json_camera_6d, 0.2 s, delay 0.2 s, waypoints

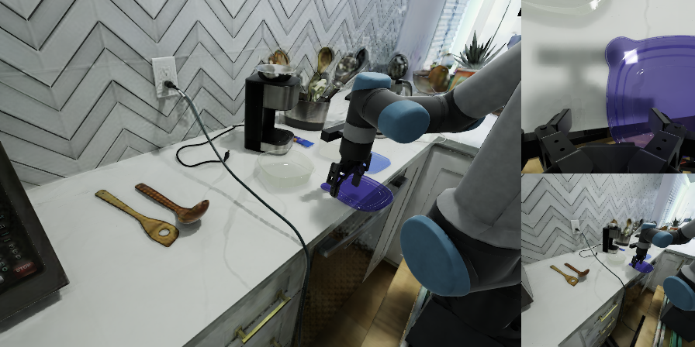R 231 42 762, -4 84 54, 80 -29 52, 85. Camera 477, 5 -84 -54
{"arm": {"position": [0.231, 0.042, 0.762], "rotation": [-0.598, -0.452, 0.662, 0.801, -0.291, 0.524], "gripper": 0.085}}

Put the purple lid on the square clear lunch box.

{"arm": {"position": [0.231, 0.051, 0.770], "rotation": [-0.603, -0.457, 0.654, 0.797, -0.298, 0.526], "gripper": 0.045}}
